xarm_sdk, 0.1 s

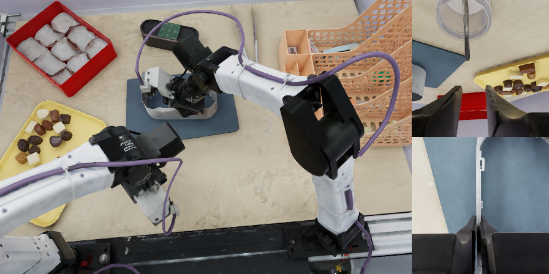R 345 16 56, 3 55 -83, 100 -8 -2, 2. L 199 140 109, 17 13 -98, -56 83 1, 30. Camera -24 -19 803, 37 -2 -93, -8 -100 -1
right.set_servo_cartesian([344.8, 15.5, 55.5, -178.4, -33.4, 84.5])
right.set_gripper_position(23)
left.set_servo_cartesian([198.6, 139.8, 108.7, 179.3, 12.5, -146.2])
left.set_gripper_position(292)

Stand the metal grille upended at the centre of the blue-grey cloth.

right.set_servo_cartesian([350.3, 16.2, 50.3, -180.1, -33.5, 85.4])
right.set_gripper_position(0)
left.set_servo_cartesian([199.6, 137.9, 109.7, 179.8, 12.3, -146.1])
left.set_gripper_position(294)
